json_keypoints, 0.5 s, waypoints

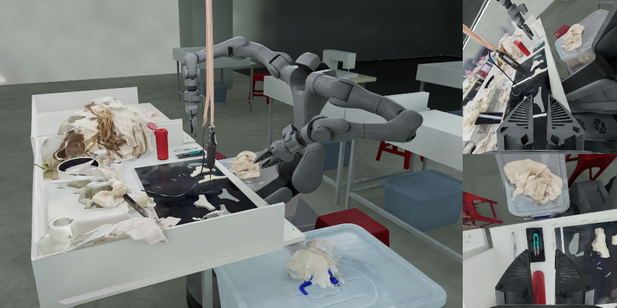R 411 -493 134, 0 1 -100, 6 100 1, 69. L 288 145 169, 42 -67 -61, -82 0 -57, 37. Camera 958 1626 803, -32 -88 -34, -94 34 0
{"right": {"points": [411.1, -493.7, 254.0, 408.5, -537.6, 133.8, 414.0, -448.6, 134.2]}, "left": {"points": [237.3, 225.1, 242.5, 264.8, 145.3, 152.6, 311.6, 145.0, 185.2]}}

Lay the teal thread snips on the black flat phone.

{"done": true}
